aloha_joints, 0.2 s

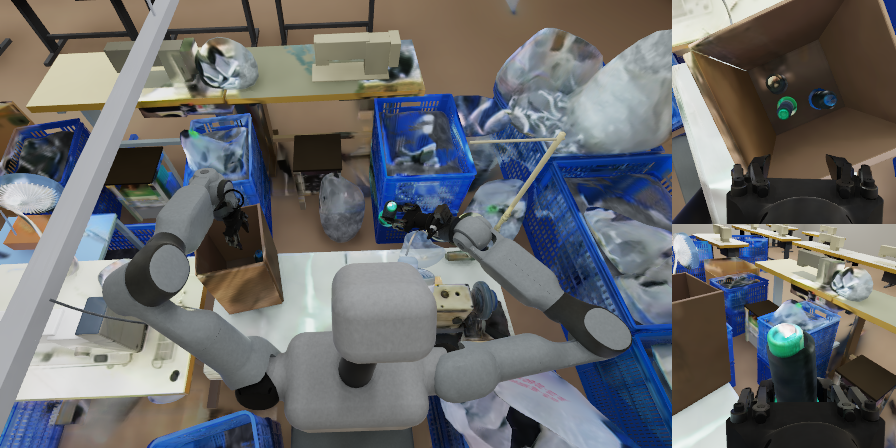R joints 64 9 -92 118 83 -26 -18, 515 -133 440, 56 68 -46, 80 -59 9, 46. L joints 80 64 -30 -94 120 12 -65, 445 338 416, 2 -4 -100, 98 -21 3, 65. Camera -141 22 1421, 53 1 -85, -2 -100 -3
[1.398, 1.123, -0.520, -1.645, 2.092, 0.211, -1.134, 0.73, 1.109, 0.151, -1.602, 2.064, 1.440, -0.447, -0.309, 0.51]

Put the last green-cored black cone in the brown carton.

[1.360, 1.141, -0.529, -1.671, 2.063, 0.169, -1.135, 0.74, 1.110, 0.208, -1.590, 2.079, 1.470, -0.426, -0.291, 0.01]
